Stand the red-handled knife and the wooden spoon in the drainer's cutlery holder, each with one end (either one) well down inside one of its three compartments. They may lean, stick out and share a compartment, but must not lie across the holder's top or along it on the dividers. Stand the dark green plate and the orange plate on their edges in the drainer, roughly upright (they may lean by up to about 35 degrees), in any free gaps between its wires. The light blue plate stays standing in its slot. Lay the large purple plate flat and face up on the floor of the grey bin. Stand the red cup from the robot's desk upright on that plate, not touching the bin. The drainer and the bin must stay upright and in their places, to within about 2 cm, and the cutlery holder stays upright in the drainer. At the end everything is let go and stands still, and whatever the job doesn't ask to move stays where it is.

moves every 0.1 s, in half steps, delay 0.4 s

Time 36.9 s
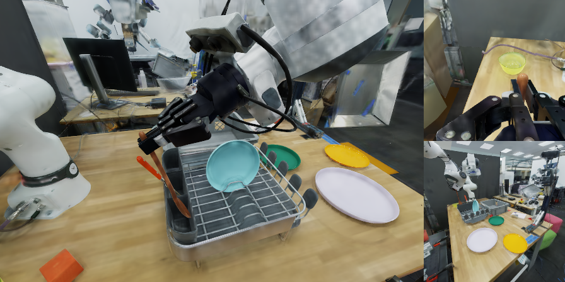C533 R476543301419543460458505591012e618460275

R482536510504502505490
R481522511504502505490
R481512511504502505490
R479508512
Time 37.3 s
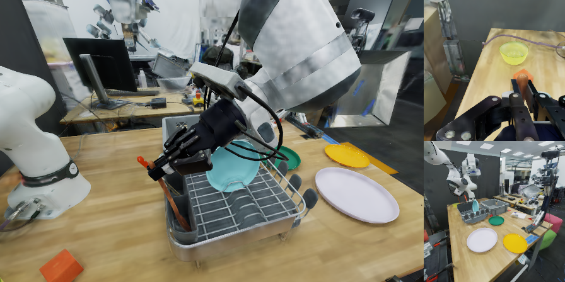C533 R477556301420543460457505590012e615464280

R479508512
R479508512
R479508512
R479506507
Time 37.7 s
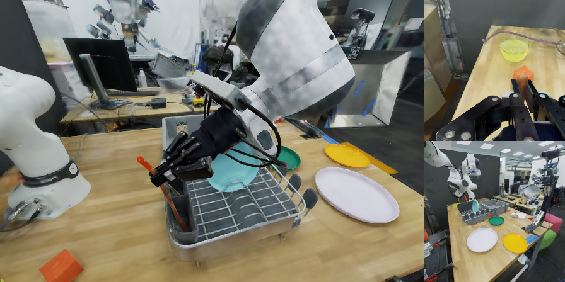C533 R477558301420544460457505590012e614465281

R482504504
R488502502
R494498500
hold
R502496499
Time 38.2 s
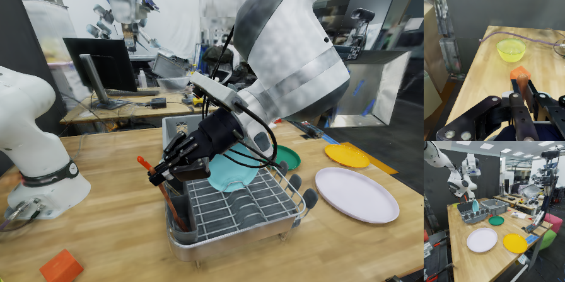C533 R475559302419543461458503591012e613466282

R504498499
R504498499
R504498499
R504498501
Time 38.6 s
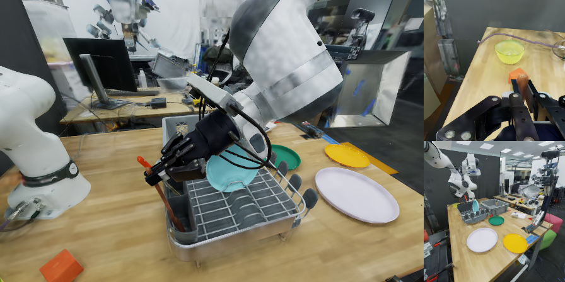C533 R474560302418542461458503591012e612467283

R504498501
R504498501
R504498501
R504498499
R504498499
R505500496
R505500496
R505500496
R506500498
R506500498499500498518
R504500499499500498518
R504498499500500500518
R504498499500500500516
R504498499500500500507
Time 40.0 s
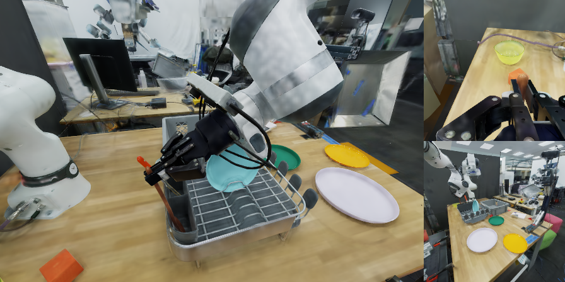C533 R474560303418542461458503591012e612467283

hold
hold
hold
hold
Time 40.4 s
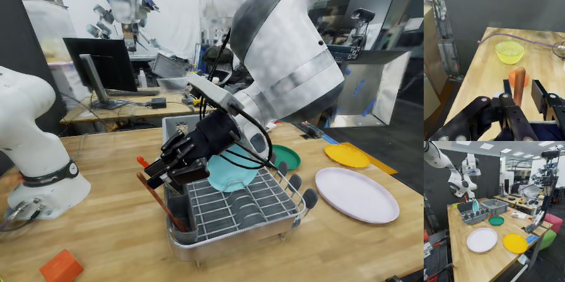C533 R474560303418542461458503591030e613467283

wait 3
R506496504
R515492507
R533482516
R547474519
R572466530502498499500
R591462536
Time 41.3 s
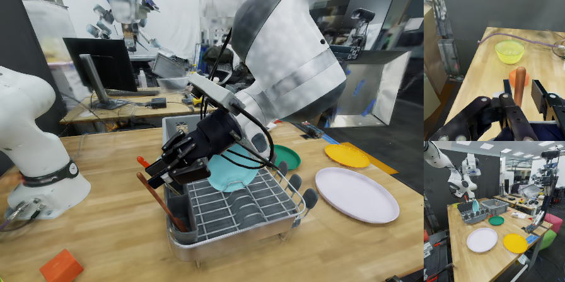C533 R475559303418543461459503591030e613466282

R629468547509494497500
R658478556515492495500
R679494562521490495500
R687506561523488494500
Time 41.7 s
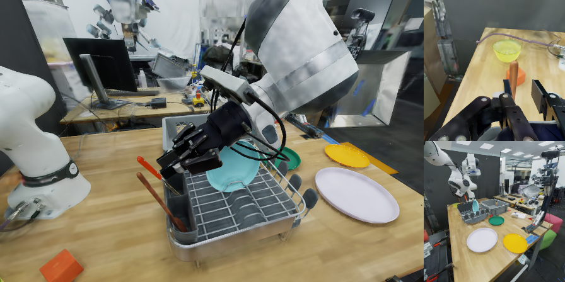C533 R481556307417542462459503591030e618463281

R687522555525488493500
R684530551527486493500
R681538550529486492500
R677540552529486492500
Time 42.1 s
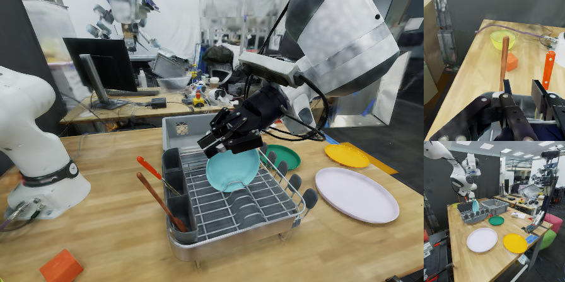C533 R502553318418545464458497591030e627457277

R674542553531486493500
R672542554531486493500
R671542556531484493500
R671540556533484492500
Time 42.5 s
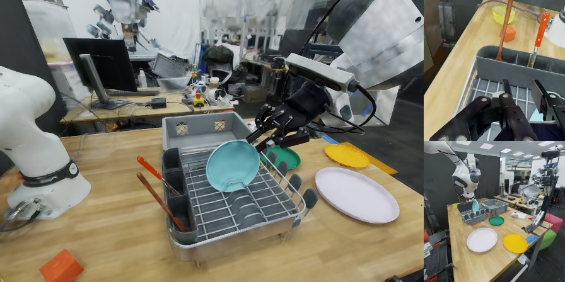C533 R529558328421552468455486588030e636452273

R669540559533484492500
R669540559533484492500
R668540559533482492500
R668540561533482492500
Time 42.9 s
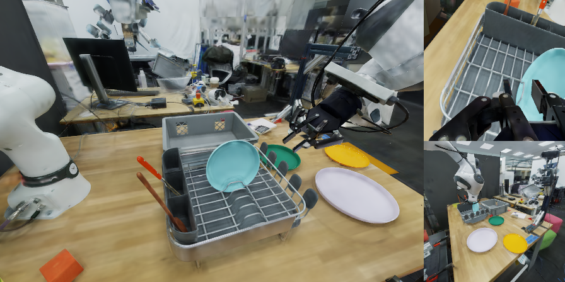C533 R556566338424560473450474583030e642450271

R667542564534482494500
R668546566533482492500
R666552568533482492500
R667556570533482492500
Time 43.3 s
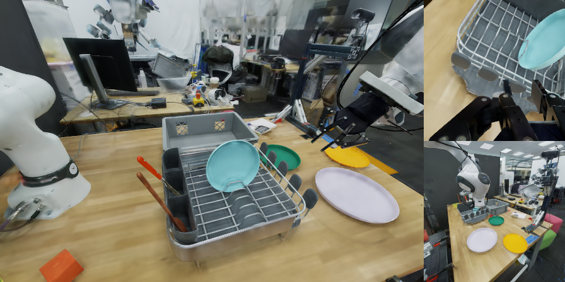C533 R582572349428567481445462575030e647450272

R666560579533482491500
R669562587533482491500
R670564590532484489500
R673566593532484489500
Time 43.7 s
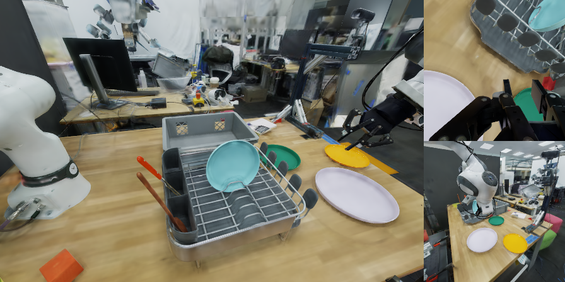C533 R608577357430571490441451564030e652451275

R675568593530484489500
R675568593530482489500
R677570592528482490500
R677570592526482491500
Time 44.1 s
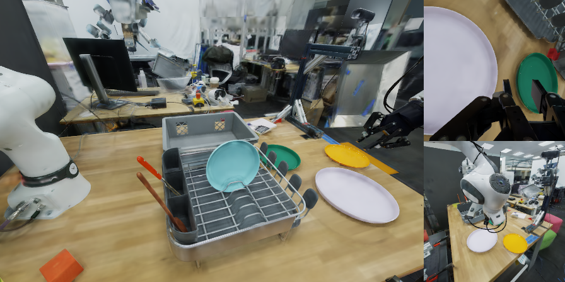C533 R633583367432574499437442552030e657454281

R676570590524482491500
R676572590523482492500
R660578587519484493500
R645586584516484492500
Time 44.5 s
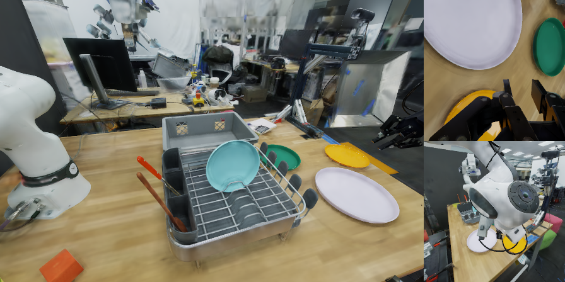C533 R658590378435576510433437539030e665460290

R599592575511484494500
R558596567507486495500
R523584553505486496500
R505570543503488497500
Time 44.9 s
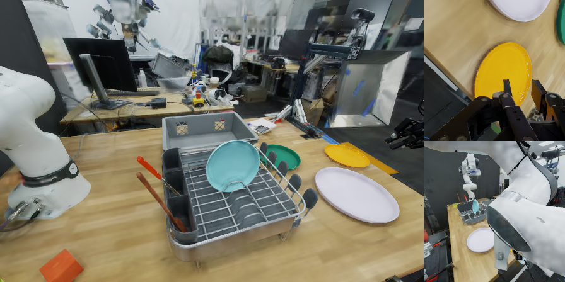C533 R683597388437576518430435529030e674470299

R501546534503492497500
R507530525503494497500
R510520522503494497500
R511516519503496497500
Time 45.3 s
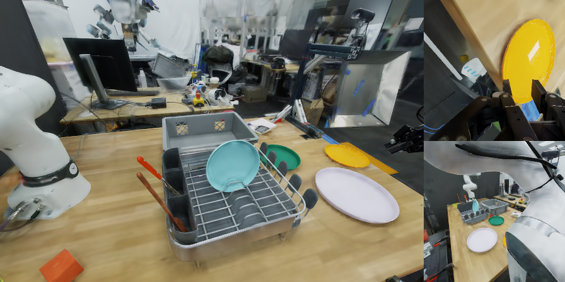C533 R692608395437576518428435524030e680481306

R510516518
R510518516
R507518513
R505516509
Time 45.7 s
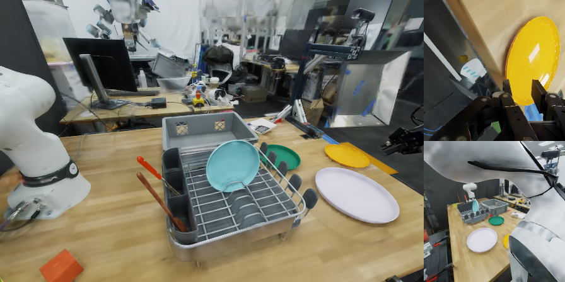C533 R691610397437576518428435523030e681484308

R504510505
hold
hold
R499496498
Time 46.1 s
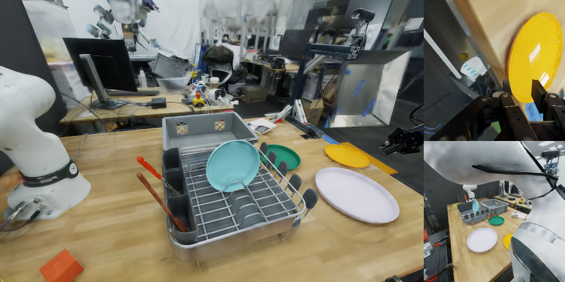C533 R692612398437576518427435521030e681486309

R499496496
R498496494
R498496494
R498496494
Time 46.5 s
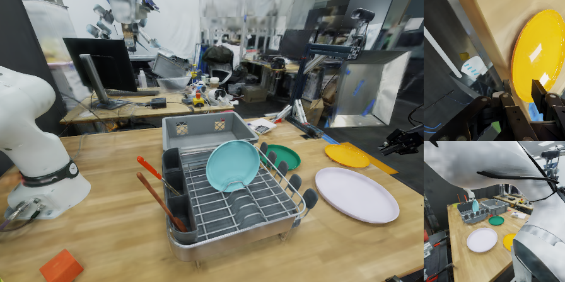C533 R693613399438576518427435521030e682488310

R498496494
R499496496
R499496496
R499496496
R499496496
R499496496
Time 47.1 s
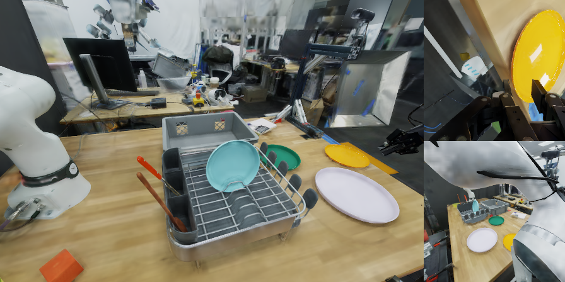C533 R693613399438576518426435520030e682488310

R499496496
R499498496
R498498494
R499500496
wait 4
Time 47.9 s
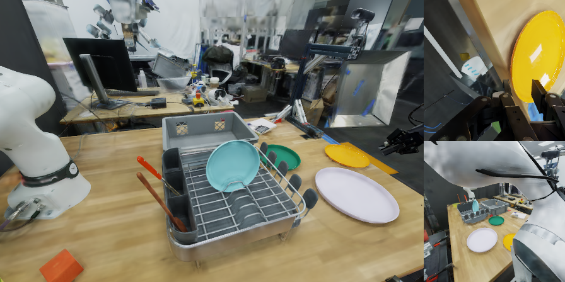C533 R693613399438576518426435520030e682487310

R494506502499500498490
R491514503499500498490
R481530507499500498492
R474544511
R469554515
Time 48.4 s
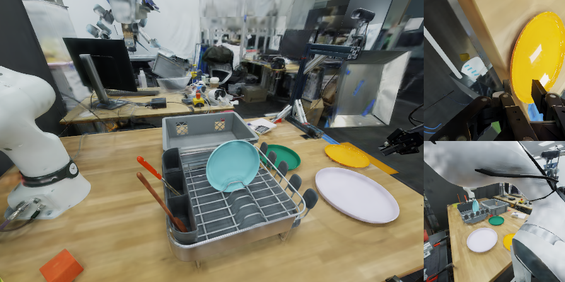C533 R692613399438576518427435520028e682487309

R468560518
R471560519
R473558520
R482548521
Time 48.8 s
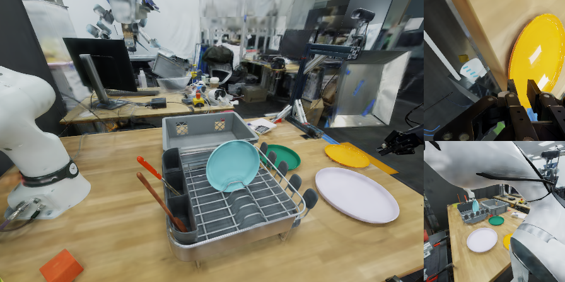C533 R689615399437576517427435520019e681487310

R488538521
R495528523
R499522522
R502520523
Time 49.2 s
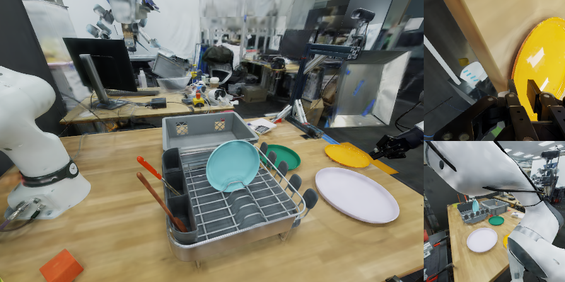C533 R684621399438577516426436520019e680490312

R504518522
R504518522
R504518522
R502518518
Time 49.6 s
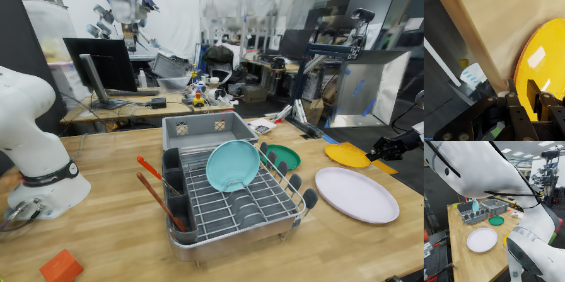C533 R683623399438577515426436521019e680491312

R503516514
R505510507
R500500500500500500500
hold
hold
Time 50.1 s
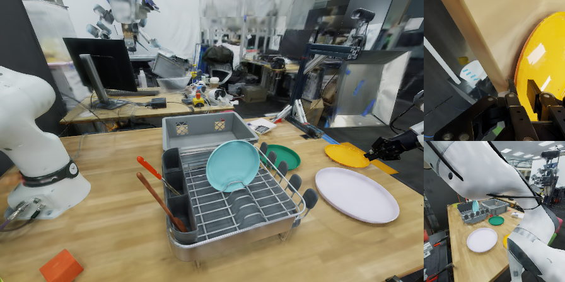C533 R683624401438576517427436522019e680492313

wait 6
R503504497500500500492
R509506495500498500492
R509506495500498500494
R510502499
R508502499
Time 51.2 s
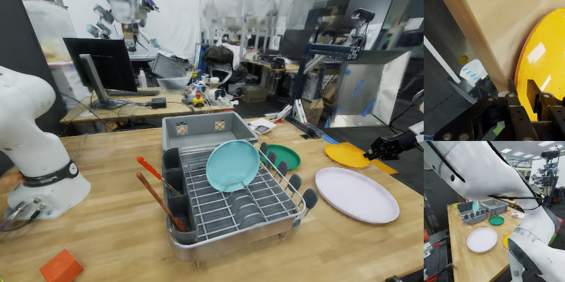C533 R683624401438576518427436521018e680493313

R508502499
R508502499
R508502499
R508502499
R508502497
R505502496
R503502497
R501502496
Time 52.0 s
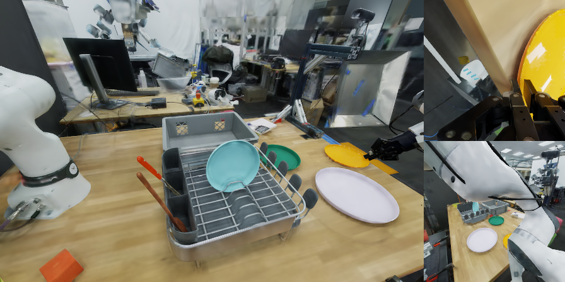C533 R683625401438576517427435522011e680493314

R499502496
R499502496
R499502496500500500488
R499502496500500500488
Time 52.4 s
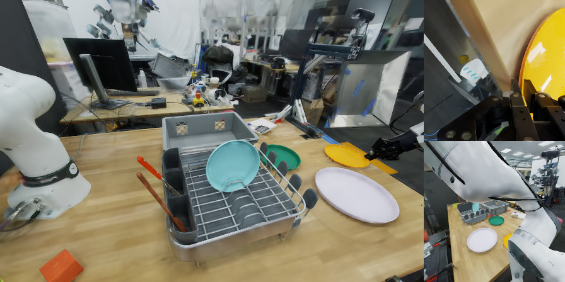C533 R684625401438576518427435521011e681494313

R499500496500500500491
hold
hold
hold
hold
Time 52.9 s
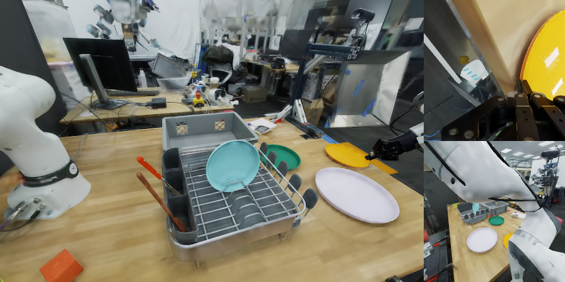C533 R684625401438576517426436521002e681494314

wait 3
R499486498
R499476498
R497450499
R497424499
R490370495496494495497
R481326488491486493497
R462296477485476482497
R449286469482468473497
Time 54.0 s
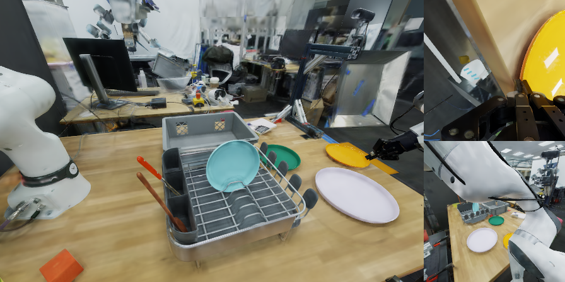C533 R684624401438577517426436520002e680493313

R418300455481462464497
R398318445482458460497
R373350430486454456497
R361376420490452453497
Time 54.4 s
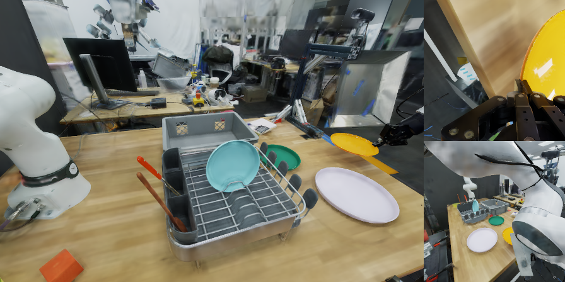C533 R683604401441580509421441513002e676482308

R349404409497450450497
R345420404501448449497
R344430407512446449497
R346434413519446451497
